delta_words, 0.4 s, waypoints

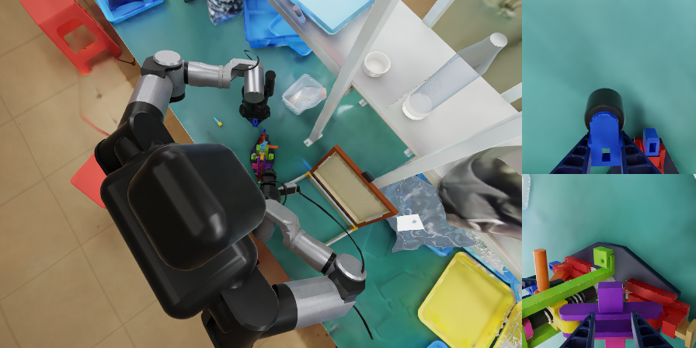R 23 958 234, 9 70 71, -5 71 -70, 30. L -28 987 462, 0 100 0, 100 0 -9, 23. Camera 1044, 0 97 23, 100 0 0

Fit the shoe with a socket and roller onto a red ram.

R right 0 close 1 L right 20 down 12 near 3 tipaway 0 close 3
